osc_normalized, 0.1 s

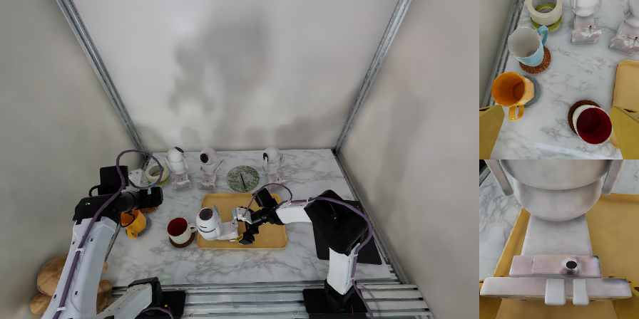R 248 29 45, -10 82 -56, 99 12 0, 88. L 272 349 256, 61 12 -78, 17 -98 -1, 92. Camera -116 -2 841, 69 1 -72, -1 -100 -2

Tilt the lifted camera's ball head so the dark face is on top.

[-0.002, 0.001, 0.002, -0.004, 0.001, -0.002, 0.00, 0.000, 0.002, -0.002, 0.001, -0.004, 0.000, -1.00]
